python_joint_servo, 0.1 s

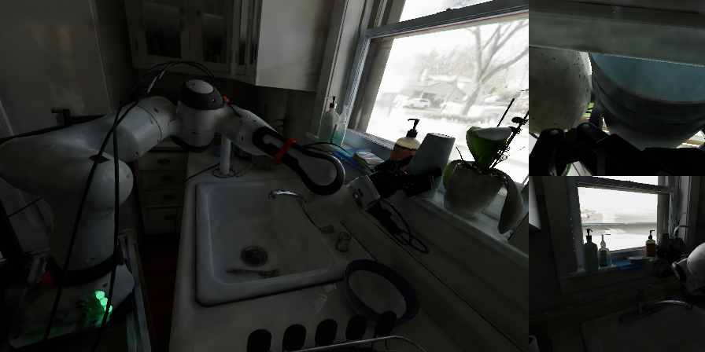R joints 38 73 -73 -103 -134 120 -144, 760 -315 342, 75 -40 53, 47 88 0, 87. Camera 85 -500 506, 55 72 -42, 82 -56 11
arm.servo_j([0.671, 1.272, -1.282, -1.790, -2.347, 2.096, -2.515])
arm.gripper.move(0.087)

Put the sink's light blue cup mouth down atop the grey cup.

arm.servo_j([0.675, 1.260, -1.294, -1.794, -2.351, 2.106, -2.519])
arm.gripper.move(0.088)
